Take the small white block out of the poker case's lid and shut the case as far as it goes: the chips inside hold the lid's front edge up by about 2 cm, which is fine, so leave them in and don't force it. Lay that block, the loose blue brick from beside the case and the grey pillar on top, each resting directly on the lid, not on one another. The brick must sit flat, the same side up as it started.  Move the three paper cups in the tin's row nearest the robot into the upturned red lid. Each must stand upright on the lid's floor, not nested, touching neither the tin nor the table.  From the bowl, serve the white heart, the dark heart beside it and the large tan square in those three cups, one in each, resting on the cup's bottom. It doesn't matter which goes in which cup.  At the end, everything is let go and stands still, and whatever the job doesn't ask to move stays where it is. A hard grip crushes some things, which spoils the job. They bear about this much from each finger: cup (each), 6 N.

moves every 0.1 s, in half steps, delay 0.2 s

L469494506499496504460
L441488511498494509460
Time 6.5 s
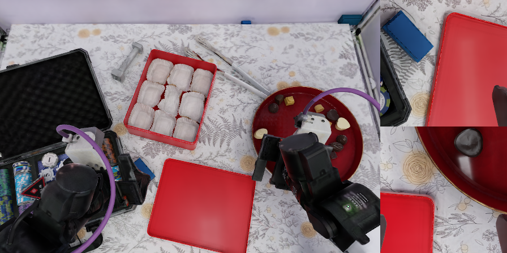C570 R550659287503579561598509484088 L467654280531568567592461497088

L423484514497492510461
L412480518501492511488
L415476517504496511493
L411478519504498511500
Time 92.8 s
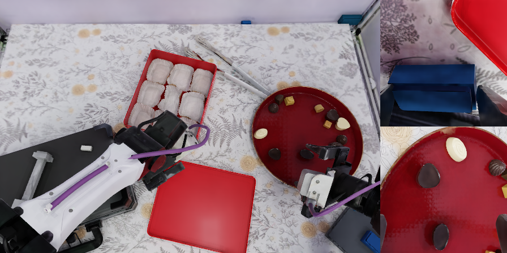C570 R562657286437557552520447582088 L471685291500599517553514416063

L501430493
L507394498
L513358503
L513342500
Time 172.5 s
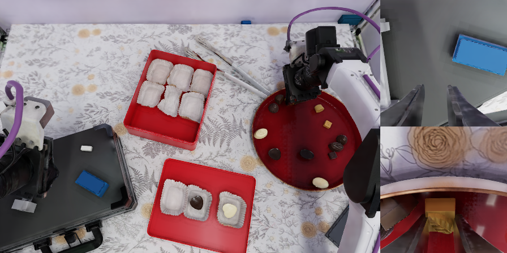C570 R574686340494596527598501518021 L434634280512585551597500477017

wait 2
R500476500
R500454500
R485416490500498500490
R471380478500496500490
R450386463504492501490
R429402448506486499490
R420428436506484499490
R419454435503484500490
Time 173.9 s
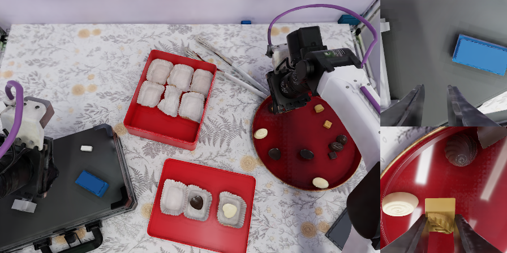C570 R558673326491597523596502528021 L434634280512585551597500477017

R425464456512488502490
R425466456510488501490
R426470451510488501490
R429474451507488501490
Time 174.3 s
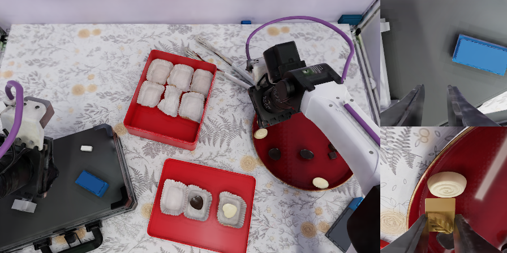C570 R547672316490597522593502536021 L434634280512585551597500477017

R427474450507488501490
R427474450507488501490
R427474450507488501490
R429474448507488501490
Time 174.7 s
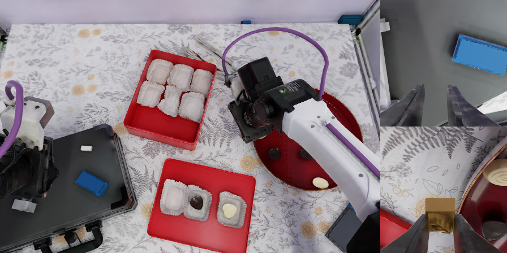C570 R535671307488597522590501544021 L434634280512585551597500477017

R429474448507488501490
R429476448507490501490
R430476447507490501490
R430476447506490502490
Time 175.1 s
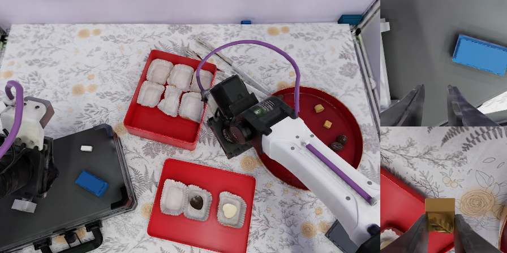C570 R523670298486597521586501551021 L434634280512585551597500477017

R430476447506490502490
R430476447506490502490
R430474447506490502490
R430474447506490502490
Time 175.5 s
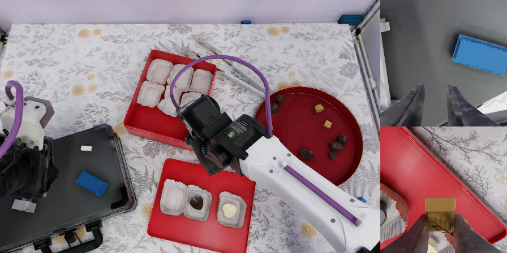C570 R512670289485597520582501557021 L434634280512585551597500477017

R429474448506490502490
R428472452506490502490
R431474458506490502490
R448480469504492501490
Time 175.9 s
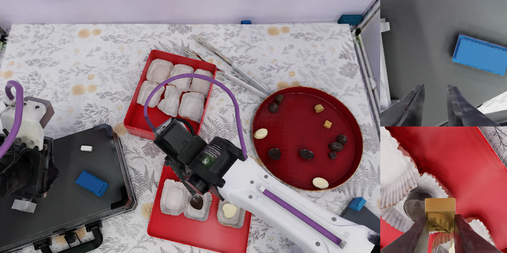C570 R502669279482596520577501563021 L434634280512585551597500477017

R465506479
R481524489
R484532494502500494490
R483532496
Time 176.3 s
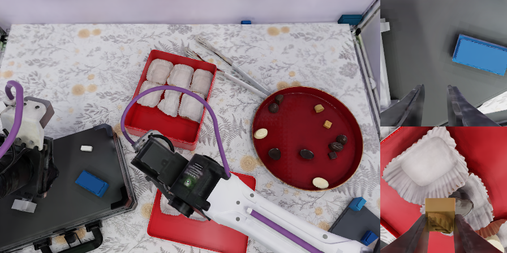C570 R494667273479596520574502567021 L434634280512585551597500477017

R485532496
R488530495
R490528497
R488526498501498496490
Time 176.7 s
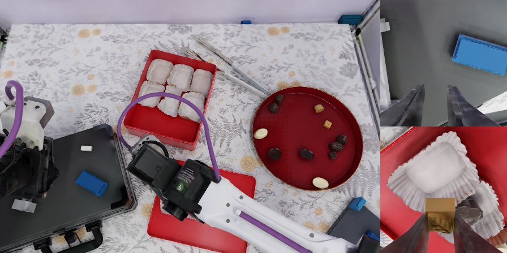C570 R492670272480596520574501567021 L434634280512585551597500477017

R487526497
R490524497
R491518498
R496512499
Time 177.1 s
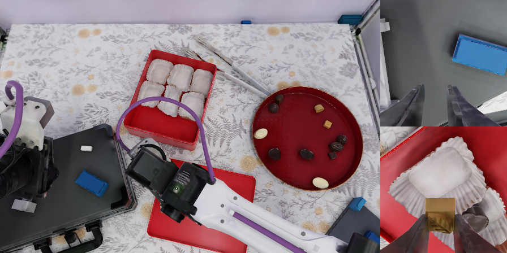C570 R491673271480596520574501568021 L434634280512585551597500477017

R497510500
R497510500
R498510499
R498508499
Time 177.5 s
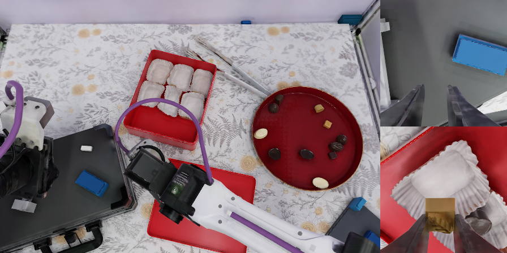C570 R490674271480596520574501568021 L434634280512585551597500477017

R497504500
hold
R499496504
R497496503
